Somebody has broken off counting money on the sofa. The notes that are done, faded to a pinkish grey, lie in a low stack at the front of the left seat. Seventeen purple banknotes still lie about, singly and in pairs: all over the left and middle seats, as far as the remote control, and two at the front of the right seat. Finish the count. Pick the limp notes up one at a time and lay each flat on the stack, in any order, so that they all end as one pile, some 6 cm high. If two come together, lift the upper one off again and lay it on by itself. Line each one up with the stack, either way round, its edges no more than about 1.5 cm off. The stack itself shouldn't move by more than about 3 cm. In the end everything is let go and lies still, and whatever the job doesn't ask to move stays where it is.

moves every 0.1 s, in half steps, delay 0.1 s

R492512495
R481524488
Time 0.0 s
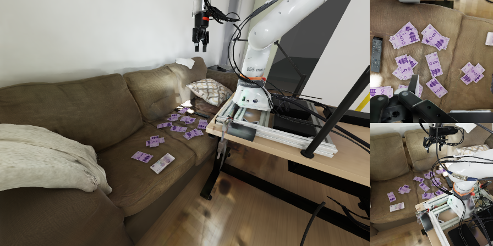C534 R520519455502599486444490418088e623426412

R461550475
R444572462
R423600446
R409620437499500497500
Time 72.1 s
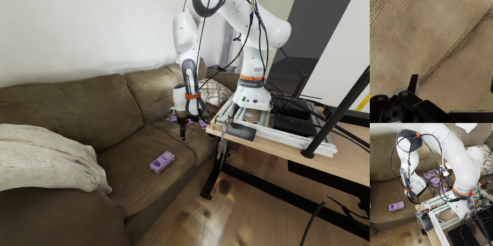C534 R499640423506600500478502403088e513471424

R600490637505618503500
R601496636505618503500
R600500637507612504500
R600506637508608503500
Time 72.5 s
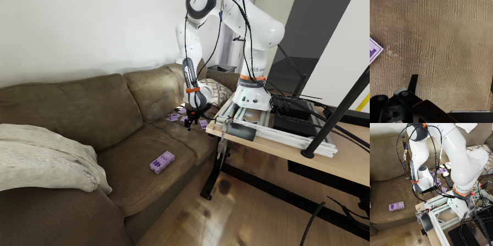C534 R515639445507600500427505432088e514472448

R599512635508598503500
R597516631508590503500
R585532616507572504500
R574548600507558504500
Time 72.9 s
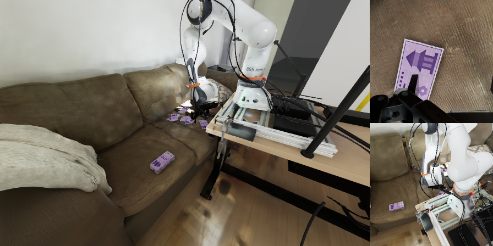C534 R532640466509600499404509474088e522477473

R550566567506536506500e538578579
R525582542506518506500e514592545
R507576519506508506500
R494566506507502504500
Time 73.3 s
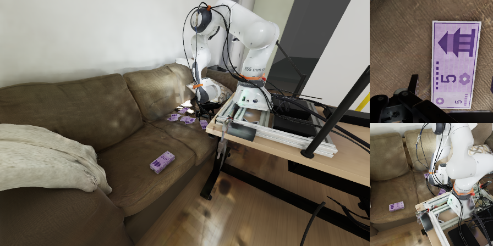C534 R540648475509600498401509489088e528484485

R489546502506500506500
R487530506506498506500
R488518507506498506500
R490512508504498505500
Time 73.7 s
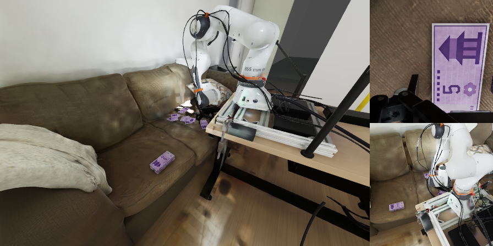C534 R540653474509600498401509489088e528490486

R490508508505498503500
R491508506505500503500
R494508506
R496506502
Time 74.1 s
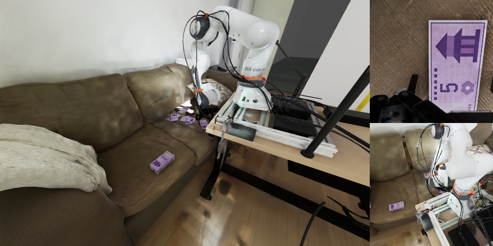C534 R539653475508600500401507489088e527490485

R499504502
hold
hold
hold
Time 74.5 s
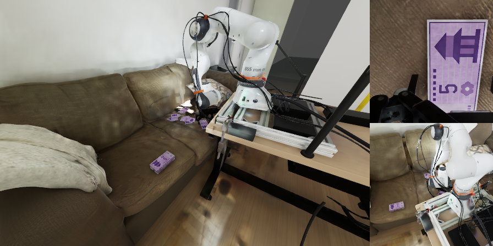C534 R539654475507600501401507489088e527492485

hold
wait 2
R501498498500500500483
R501498498500500500483
R501498498500500500460
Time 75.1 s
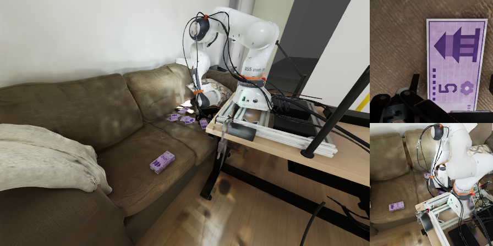C534 R539654475507600501401507489075e527492485

R501498498500500500460
R501498498500500500460
R501498498500500500460
R501482498500500500460
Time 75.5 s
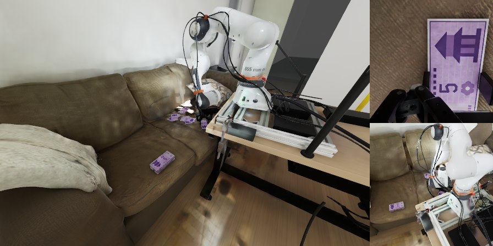C534 R539654475507600501401507489062e527491485

R501464498500500500460
R490434482499492502490
R478406467497484501490
R446398428494464501490e458386409
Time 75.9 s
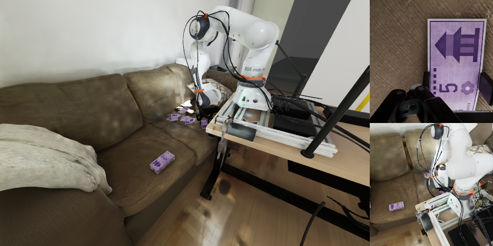C534 R538650474506600501401507488062e525487481

R423400394494444501490e441384365
R407422363494424498490
R402442345493410496490
R400460341493398496490
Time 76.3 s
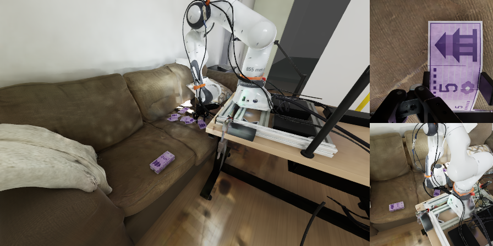C534 R524640457503600501410504457062e518476464

R399470345492390497490
R397476356494382498490
R395480367494376498490
R392482372497374498490
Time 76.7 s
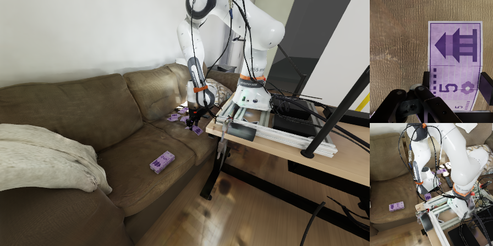C534 R509636432501600500448500415062e513470437

R390482371497372498490
R387482368499374497490
R386482366501376498490
R385484367501382498490
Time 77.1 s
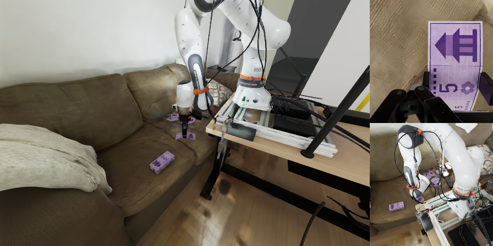C534 R492634410500600498508498400062e515467418

R385486367503386499490
R386490370503396499490
R383496371503406499490
R392518383503426499490
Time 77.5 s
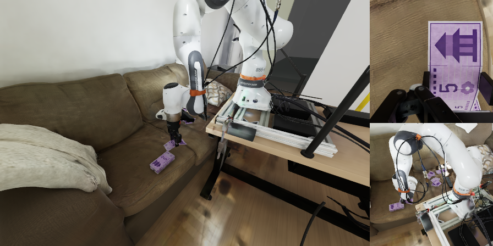C534 R477631388499600498557499418062e517467407

R401542392504442498490
R430572424504464498490
R453594451502478497490
R472592477502488497490
